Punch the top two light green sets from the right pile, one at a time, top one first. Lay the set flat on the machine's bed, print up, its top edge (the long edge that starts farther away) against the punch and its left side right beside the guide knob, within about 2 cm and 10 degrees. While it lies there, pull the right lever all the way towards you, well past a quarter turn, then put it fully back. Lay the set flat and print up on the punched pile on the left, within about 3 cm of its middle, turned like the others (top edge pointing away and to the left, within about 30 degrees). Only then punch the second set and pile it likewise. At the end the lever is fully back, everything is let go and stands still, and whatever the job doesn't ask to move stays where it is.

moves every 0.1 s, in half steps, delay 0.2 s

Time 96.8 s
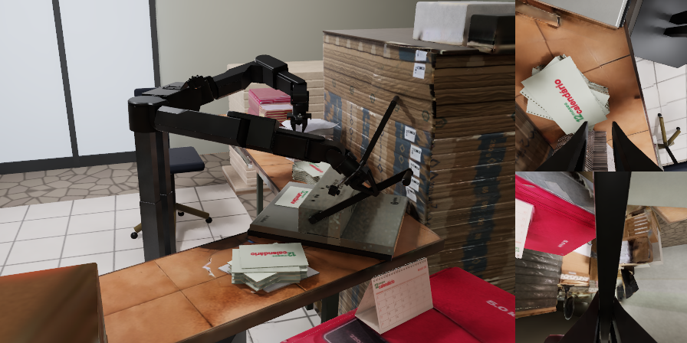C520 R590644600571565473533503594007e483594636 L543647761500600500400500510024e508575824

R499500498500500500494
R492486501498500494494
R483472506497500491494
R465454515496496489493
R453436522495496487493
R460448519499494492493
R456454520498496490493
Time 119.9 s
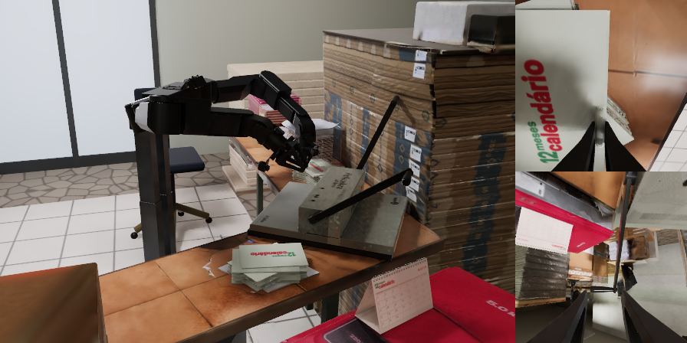C520 R535626608573563473533502594034e433573598 L552684772500600501406501465009e512594825

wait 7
L500500500500500500517
L500500500500500500517
L500500500500500500514
hold
hold
hold
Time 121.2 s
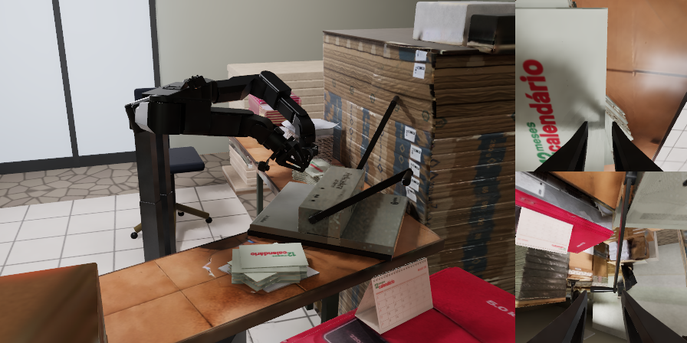C520 R535626608573563473533502594034e433573598 L552684772500600501407500464024e511594825

hold
L502476499
L502454499
L500418494
L499390485494500496500
L488380474493502494500
L474386471496502495500
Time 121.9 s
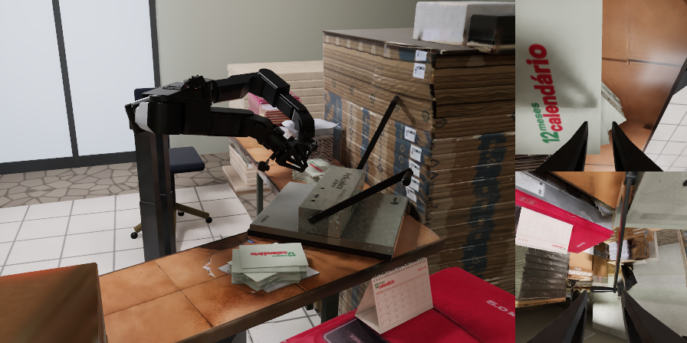C520 R535626608573563473533502594034e433573598 L550673773498600502407499464024e509590828

L462394465494504496500
L456398463494506496500
L463416469497504497500
L471432474496504495500e485456499
L486462484e492466496
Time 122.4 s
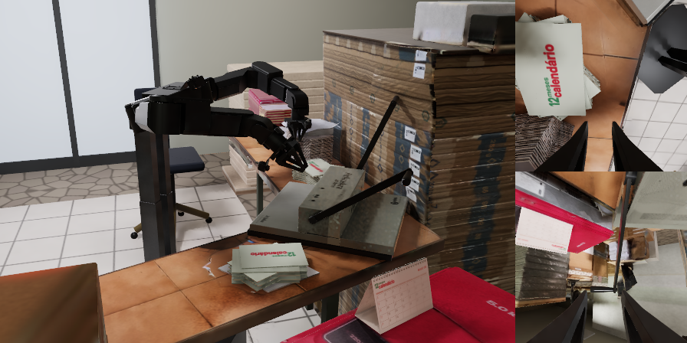C520 R535626608573563473533502594034e433573598 L541650768499600501407499463024e503582833

L498480494
L500498496
L500498496
L500498496
L500498496
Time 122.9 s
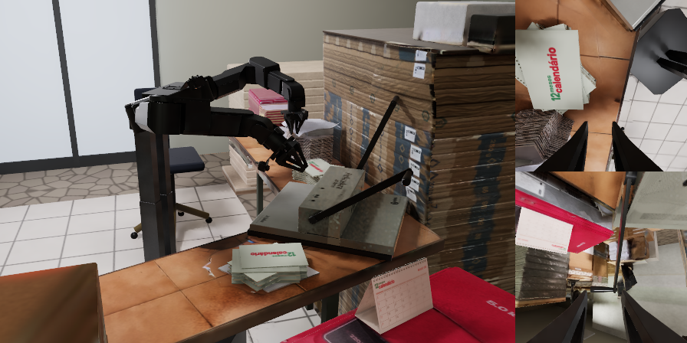C520 R535626608573563473533502594034e433573598 L539644767501600500407501464024e501578834

hold
hold
hold
hold
hold
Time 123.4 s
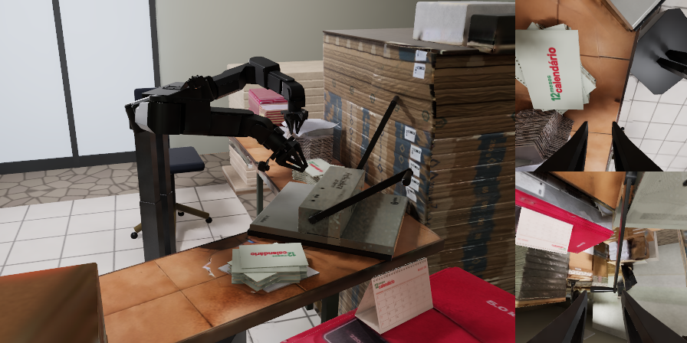C520 R535626608573563473533502594034e433573598 L539644767501600500407501464024e501578834

hold
hold
hold
hold
hold
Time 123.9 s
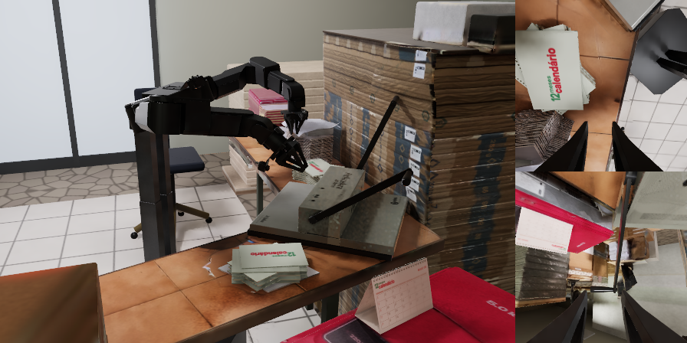C520 R535626608573563473533502594034e433573598 L539644766501600500407501464024e501578833

done
